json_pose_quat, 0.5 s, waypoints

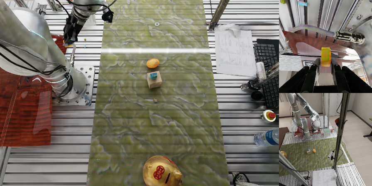R -8 172 129, -61 -15 -78, 23 -97 1, 20. Camera 355 -355 830, -1 36 -93, 100 1 0
{"arm": {"position": [-0.008, 0.172, 0.129], "rotation": [0.042, 0.937, 0.106, -0.330], "gripper": 0.020}}

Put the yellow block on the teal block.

{"arm": {"position": [0.174, 0.113, 0.158], "rotation": [0.034, 0.941, 0.094, -0.322], "gripper": 0.000}}
